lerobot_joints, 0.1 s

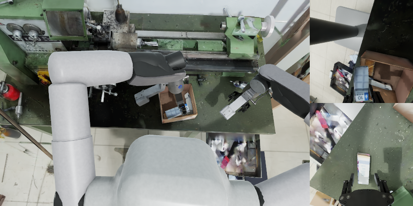R joints 104 66 -128 -103 0 -5 65, 367 -311 55, 0 0 -100, 77 63 0, 55. L joints -109 6 125 -84 71 -54 25, 318 -60 119, -28 -24 -93, 89 30 -34, 41. Camera 61 39 971, 31 1 -95, 4 -100 0
{"right_j1.pos": 104.5, "right_j2.pos": 65.9, "right_j3.pos": -128.0, "right_j4.pos": -102.8, "right_j5.pos": -0.2, "right_j6.pos": -4.5, "right_j7.pos": 64.8, "right_grip.pos": 78, "left_j1.pos": -108.7, "left_j2.pos": 6.2, "left_j3.pos": 124.7, "left_j4.pos": -84.3, "left_j5.pos": 71.0, "left_j6.pos": -54.2, "left_j7.pos": 24.8, "left_grip.pos": 58}

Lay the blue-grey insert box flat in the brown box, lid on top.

{"right_j1.pos": 104.5, "right_j2.pos": 65.9, "right_j3.pos": -128.0, "right_j4.pos": -102.8, "right_j5.pos": -0.2, "right_j6.pos": -4.5, "right_j7.pos": 64.8, "right_grip.pos": 78, "left_j1.pos": -113.0, "left_j2.pos": -2.5, "left_j3.pos": 127.4, "left_j4.pos": -80.6, "left_j5.pos": 79.6, "left_j6.pos": -55.2, "left_j7.pos": 25.8, "left_grip.pos": 39}
